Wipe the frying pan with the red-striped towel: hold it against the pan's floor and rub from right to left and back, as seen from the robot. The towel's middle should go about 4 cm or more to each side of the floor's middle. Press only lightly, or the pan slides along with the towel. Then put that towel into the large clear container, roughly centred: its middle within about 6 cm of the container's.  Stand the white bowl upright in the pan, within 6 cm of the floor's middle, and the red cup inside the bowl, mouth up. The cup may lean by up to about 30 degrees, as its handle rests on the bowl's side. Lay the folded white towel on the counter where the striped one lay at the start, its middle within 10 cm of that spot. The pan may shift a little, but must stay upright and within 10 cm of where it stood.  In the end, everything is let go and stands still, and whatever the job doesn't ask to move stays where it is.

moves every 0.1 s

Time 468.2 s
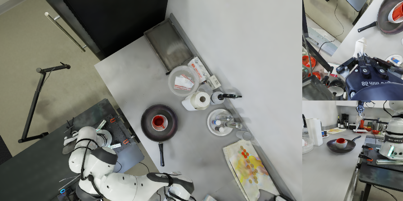C586 R551777136499600500533500594010e448680189

R481490554500508499491
R479490553500509499491
R478490552500509499491
R478491551500509499491
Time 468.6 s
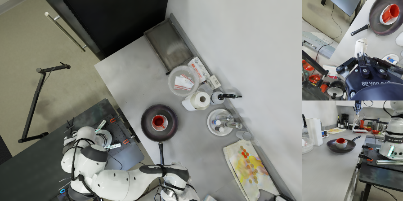C586 R549775151500600500539500592010e440676192

R478492551500509500491
R479492550499509500491
R479492550499509500491
R479493550499509499491
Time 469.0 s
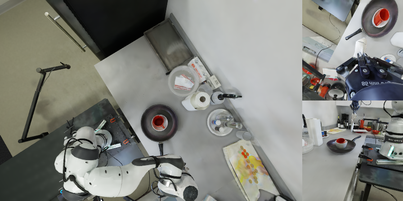C586 R546773166499600500545500589010e433673193

R479493549500509499491
R479494548500509499491
R479494547500509499491
R480495547499509500491
